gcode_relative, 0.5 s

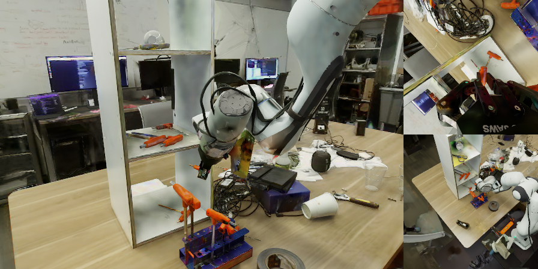R 687 -11 256, 65 -24 -72, -43 67 -61, 14. Camera 80 428 596, 78 -56 -29, -58 -81 -1

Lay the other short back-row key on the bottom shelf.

G91 G1 X69.9 Y-17.6 Z-76.7 A-2.3 B-7.3 C9.0 S0.0
